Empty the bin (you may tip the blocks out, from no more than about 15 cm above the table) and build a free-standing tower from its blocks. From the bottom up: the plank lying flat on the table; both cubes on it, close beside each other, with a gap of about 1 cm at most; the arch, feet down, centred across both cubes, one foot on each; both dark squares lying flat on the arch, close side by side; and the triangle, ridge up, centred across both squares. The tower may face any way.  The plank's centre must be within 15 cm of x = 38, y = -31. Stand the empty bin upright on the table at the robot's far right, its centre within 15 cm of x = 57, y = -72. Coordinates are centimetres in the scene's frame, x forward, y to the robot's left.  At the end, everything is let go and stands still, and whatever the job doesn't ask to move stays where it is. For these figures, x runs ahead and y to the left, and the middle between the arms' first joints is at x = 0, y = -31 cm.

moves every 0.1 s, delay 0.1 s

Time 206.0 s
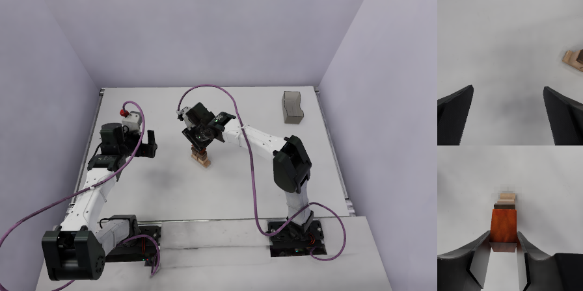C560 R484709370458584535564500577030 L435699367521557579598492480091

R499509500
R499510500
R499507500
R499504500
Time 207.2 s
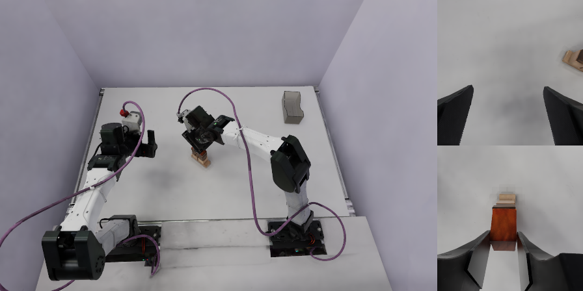C560 R484712370458584535564500577043 L435699367521557579598492480091

hold
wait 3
R500481500
R500463500
R506441496
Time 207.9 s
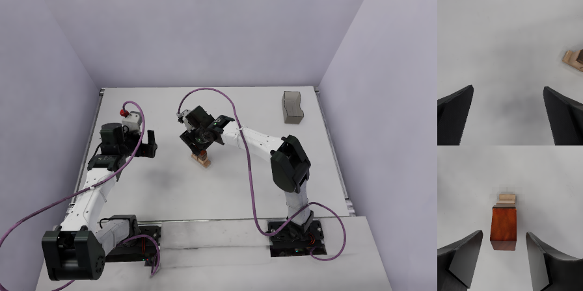C560 R484712370458584535564500577055 L435699367521557579598492480091

R510426492
R521445483499500499535
R528465477498500498535
R530478476498500498525
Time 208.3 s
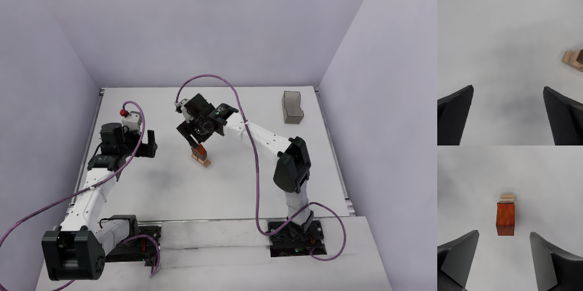C560 R484697370457583536564500577077 L435699367521557579598492480091

R526485479
R520489483
R516490487
R514489488
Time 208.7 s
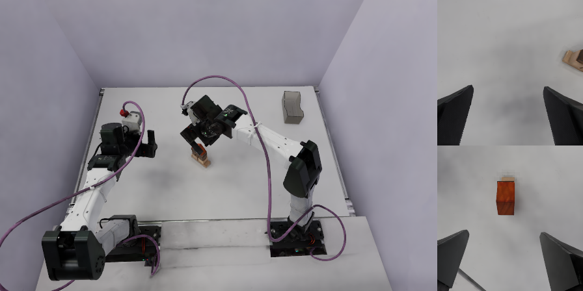C560 R490695365459584534564500577090 L435699367521557579598492480091

R513487490
R513486490
R512486490
R509486492502500503500
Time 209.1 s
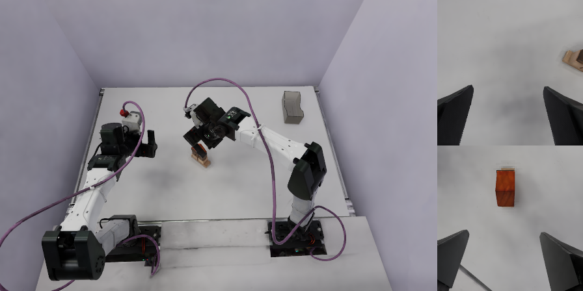C560 R493696363460585534564500577090 L435699367521557579598492480091

R506486495502500503500
R503486498502500503500
R501486499502500503500
R501486499502500503500
